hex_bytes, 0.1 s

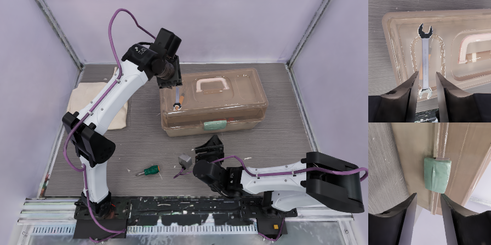R 103 743 337, -18 35 92, -5 -94 35, 41. L -42 608 507, 20 81 55, 97 -24 0, 30. Camera 864, -1 87 49, 100 1 0

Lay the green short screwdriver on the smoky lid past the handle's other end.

8937E07D18A586C8135248217EE7998097EF800ACE
